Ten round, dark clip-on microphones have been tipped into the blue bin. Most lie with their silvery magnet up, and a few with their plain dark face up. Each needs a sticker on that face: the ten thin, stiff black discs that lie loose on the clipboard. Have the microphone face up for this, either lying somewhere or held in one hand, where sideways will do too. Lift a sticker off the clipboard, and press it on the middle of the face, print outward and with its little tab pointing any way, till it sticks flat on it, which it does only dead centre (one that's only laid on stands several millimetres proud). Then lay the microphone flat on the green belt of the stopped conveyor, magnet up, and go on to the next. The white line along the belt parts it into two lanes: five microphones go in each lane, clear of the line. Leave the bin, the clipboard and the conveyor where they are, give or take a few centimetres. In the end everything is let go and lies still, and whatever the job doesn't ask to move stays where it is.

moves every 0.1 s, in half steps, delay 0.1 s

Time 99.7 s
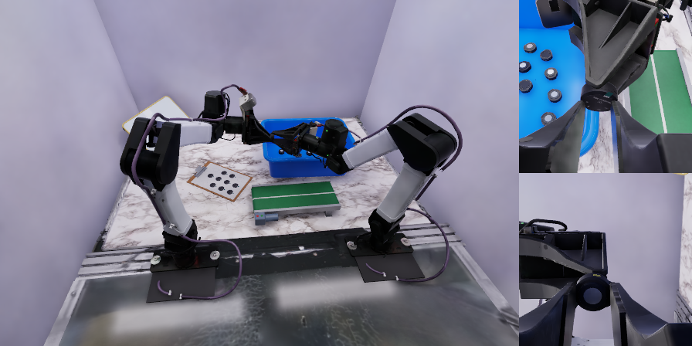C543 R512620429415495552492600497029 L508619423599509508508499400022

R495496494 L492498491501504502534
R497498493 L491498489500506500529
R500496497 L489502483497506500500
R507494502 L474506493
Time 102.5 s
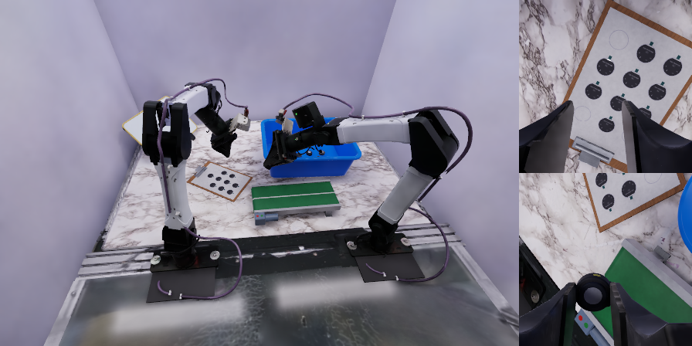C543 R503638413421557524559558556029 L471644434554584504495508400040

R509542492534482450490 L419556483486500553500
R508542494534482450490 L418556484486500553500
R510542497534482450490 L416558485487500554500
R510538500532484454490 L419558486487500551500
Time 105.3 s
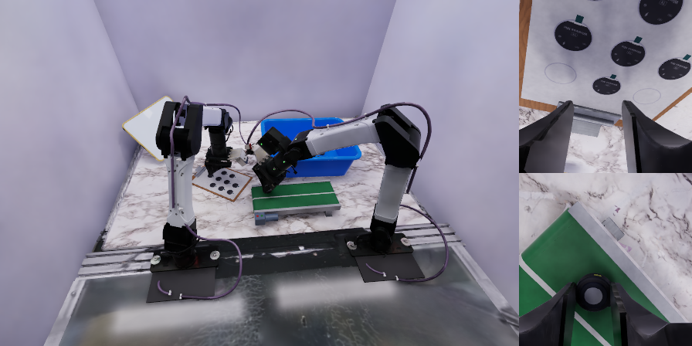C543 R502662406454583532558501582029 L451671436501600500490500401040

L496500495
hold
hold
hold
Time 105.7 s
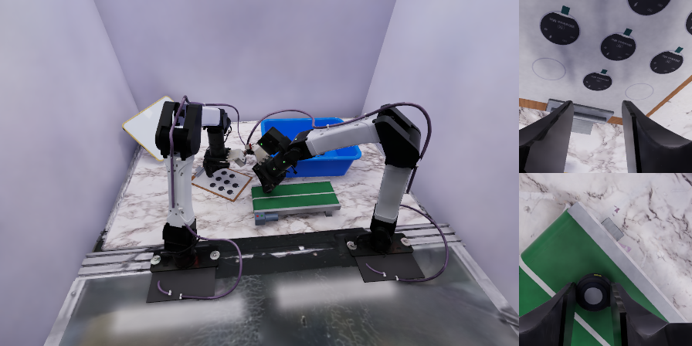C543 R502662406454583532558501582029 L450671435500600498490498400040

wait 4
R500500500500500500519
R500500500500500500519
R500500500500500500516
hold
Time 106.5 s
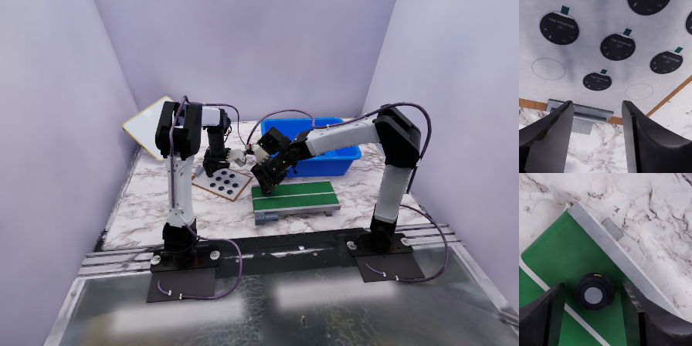C543 R502662406454583532558501582046 L450671435500600498490498400040

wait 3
R500484500
R500468500
R501430502
R498392504
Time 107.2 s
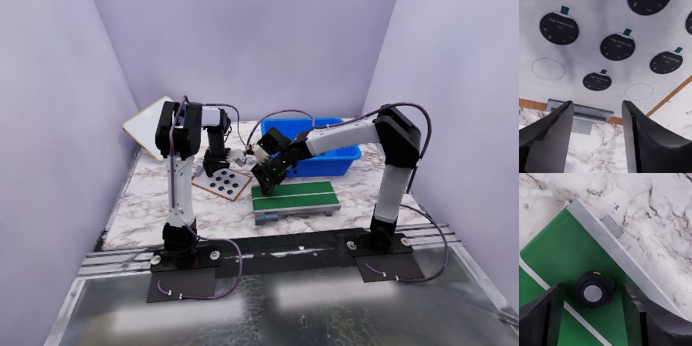C543 R502662406455584531558501582047 L450671435500600498490498400040

R513358526503504503500
R536344541503508503500
R572358563501516502500
R594378575499520498500
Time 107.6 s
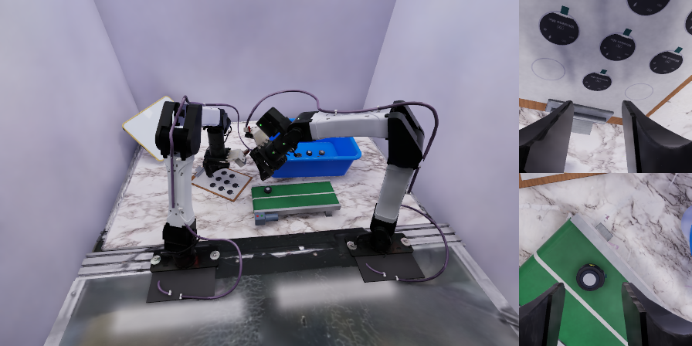C543 R502645411454582534560500580047 L450671435500600498490498400040

R594412568495518497500
R582432554495512497500
R569442544494508499500
R547456526
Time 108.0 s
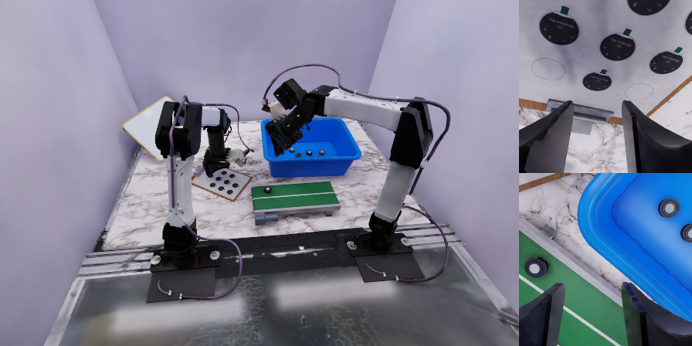C543 R515632425460582540570499571047 L450671435500600498490498400040

R546458532497504503500
R547462539498506501500
R553460550498508501500
R544466544498506501500
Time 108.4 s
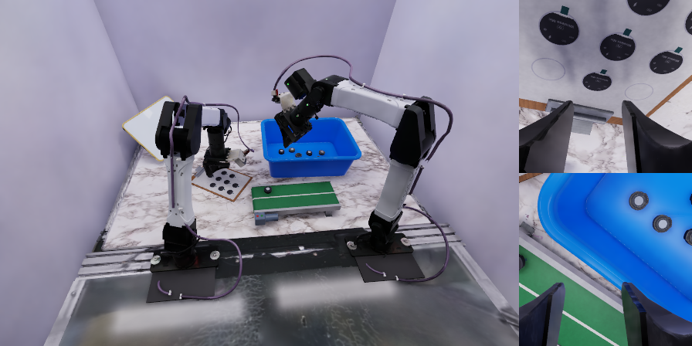C543 R524628432462583542574499567047 L450671435500600498490498400040

R542482546497506503500
R542498546496506501500
R551504557496508501500
R542498548497506503500
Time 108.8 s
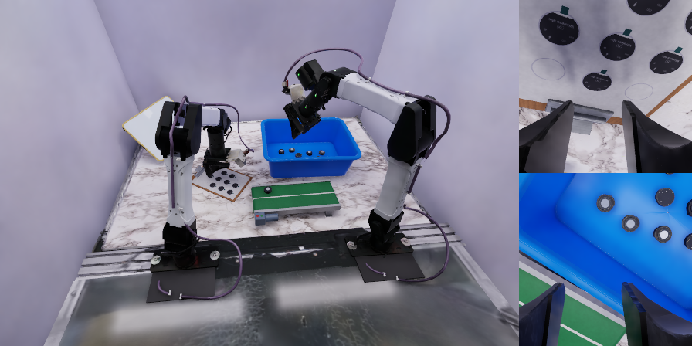C543 R532626441465583544578499562047 L450671435500600498490498400040

R536512545498508504500
R528528541498508504500
R533544548499510506500
R523544541500508503500
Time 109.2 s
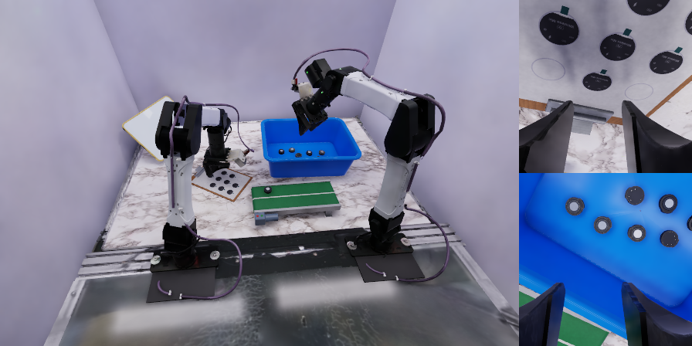C543 R539628448469583546582499557047 L450671435500600498490498400040

R521560539500508503500
R513562538501508504500
R517574540504510505500
R513560536504510505500
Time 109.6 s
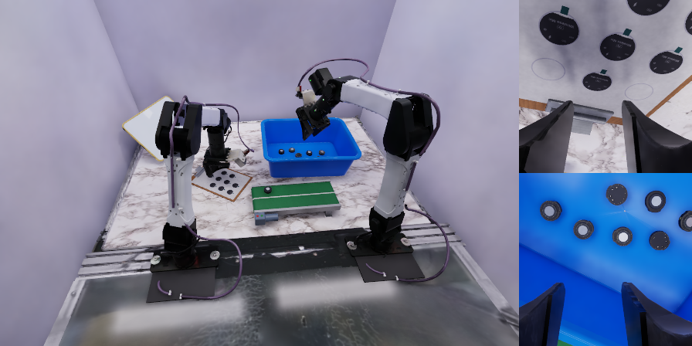C543 R544638453472584546585500552047 L450671435500600498490498400040

R513562538505512506500
R510562538505512506500
R510568538505512506500
R513572536504514505500
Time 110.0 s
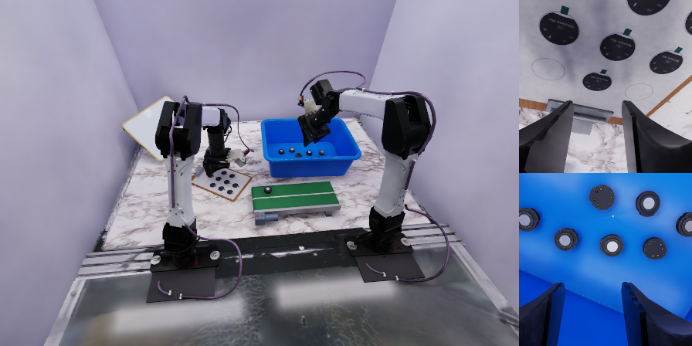C543 R548648456474584547587500549047 L450671435500600498490498400040

R508564532505512506500
R503542526505510506500
R499532524505508506500
R499528521505508506500
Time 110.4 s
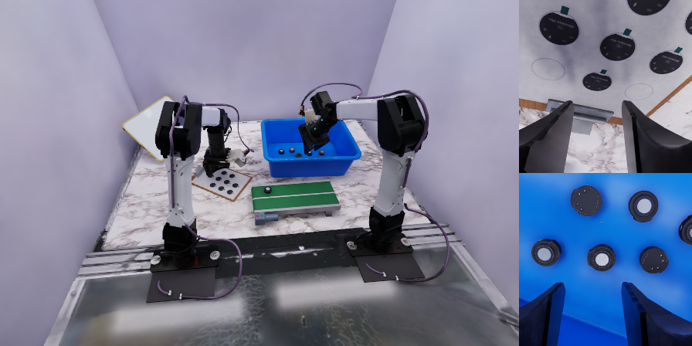C543 R549658458475584548589500546047 L450671435500600498490498400040

R500532516504508505500
R502532512501508504500
R500528510501508504500
R500522510501506504500
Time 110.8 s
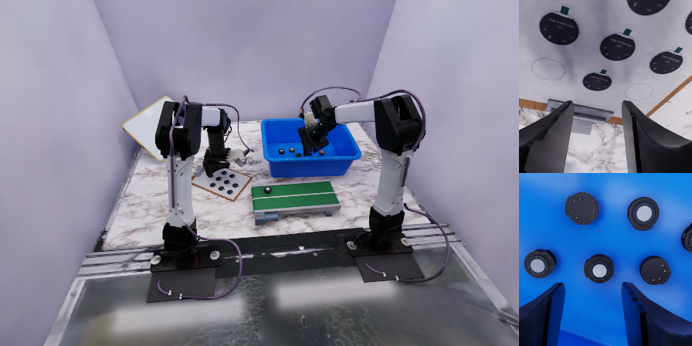C543 R549663460475583549589500545047 L450671435500600498490498400040

R502522509501506504500
R501522507501506504500
R502524506500506503500
R501518504500506503500
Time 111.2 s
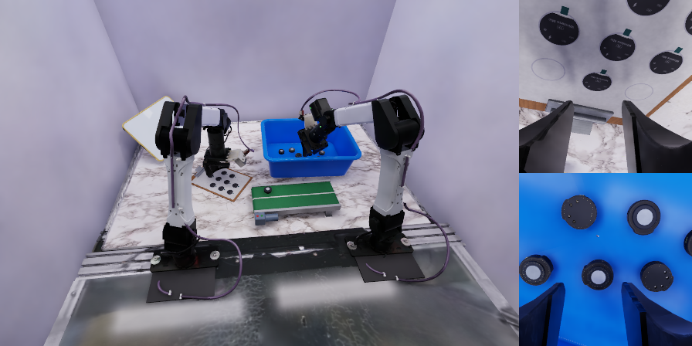C543 R549665460475583550589500545047 L450671435500600498490498400040

R501512507500506503500
R499508506500504503500
R501506504
R501506504
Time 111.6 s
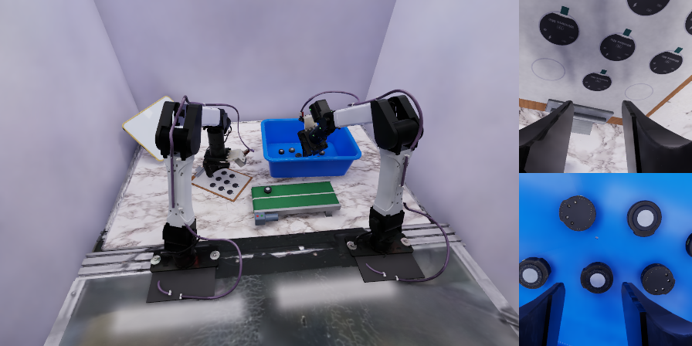C543 R550666460475583550590500544047 L450671435500600498490498400040

R501506504500504503500
R500506503
R500504500
hold
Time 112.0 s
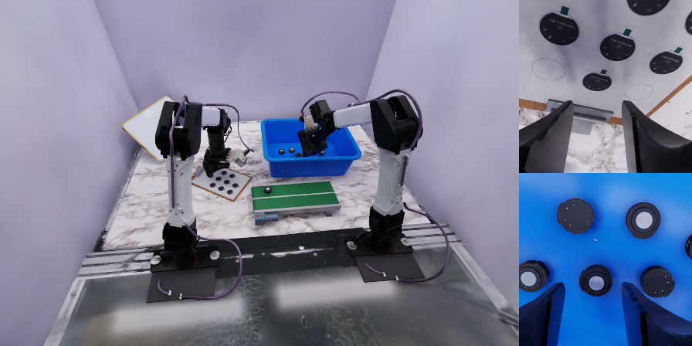C543 R550667461476583551590500543047 L450671435500600498490498400040

hold
hold
hold
hold
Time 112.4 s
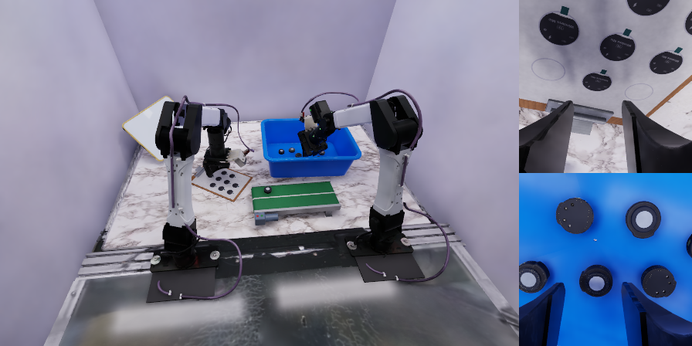C543 R550667461476583551590501543047 L450671435500600498490498400040

R503506500 L500510503
R504514502 L500518503
R504522502 L500528503
R501524502 L498532504
R501522502 L499534506
R500520503 L501532507
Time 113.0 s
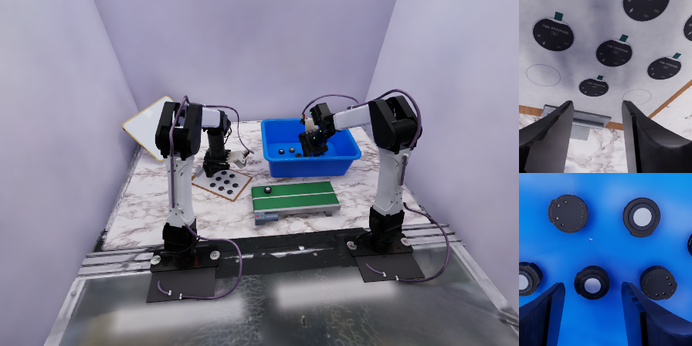C543 R551670460476583550591501542047 L450673434500600498490498400040

R498518504 L501532507
R498514504 L501526507
R500514503 L501526507
R500512503 L499526506
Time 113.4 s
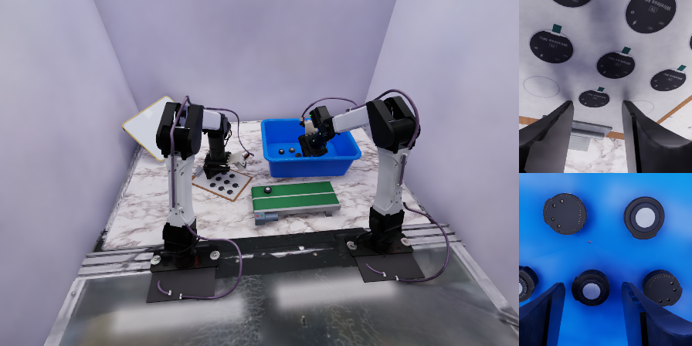C543 R551673460476583551591501542047 L450675434500600498490498400040

R500508503 L499524506
R500506503 L500520503
R498504501 L501516504
L500514503
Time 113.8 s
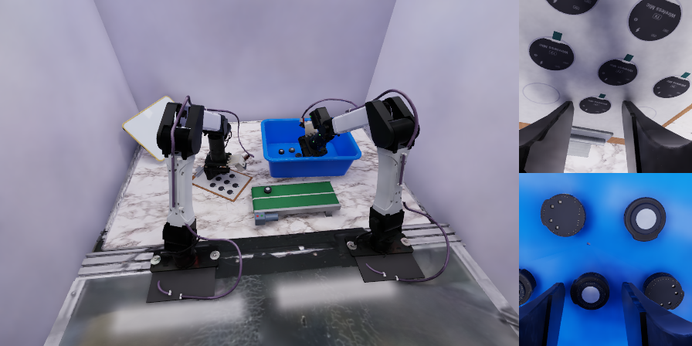C543 R551674461476583551591501542047 L450677434500600499490499400040

L500514503
L500514503
L500512503
L500512503
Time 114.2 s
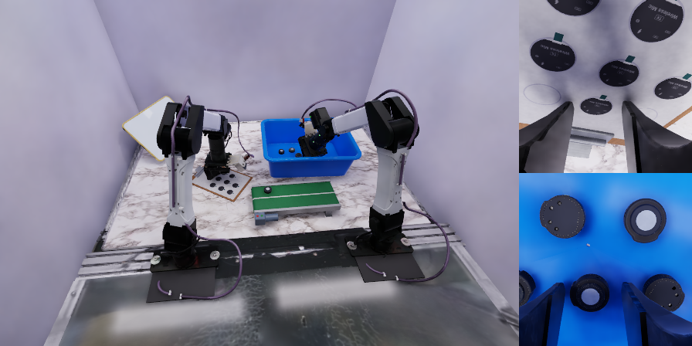C543 R551674461476583551591501542047 L450677434500600499490499400040

L500512503
L500512503
R500500500500500500469 L500510503498500501482
R500500500500500500469 L500510503498500501482
R500500500500500500478 L499510498498500501487
R500500500500500500488 L500510497
